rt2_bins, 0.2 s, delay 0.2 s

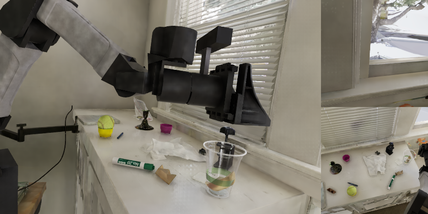R 364 -512 188, 82 -57 -3, -56 -82 8, 41. Camera -34 -647 248, 71 69 -14, 71 -70 10

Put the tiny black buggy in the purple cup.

0 125 125 121 126 125 133 111
